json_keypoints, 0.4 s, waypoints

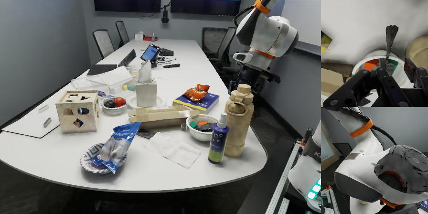R 324 -159 133, 17 29 -94, -87 49 0, 34. Camera 71 567 467, 60 -66 -44, -73 -68 3
{"arm": {"points": [303.7, -193.8, 246.5, 347.5, -172.0, 133.6, 300.5, -145.5, 133.4]}}

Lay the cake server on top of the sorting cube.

{"arm": {"points": [316.6, -177.0, 189.1, 357.4, -152.6, 76.3, 315.2, -129.5, 76.3]}}
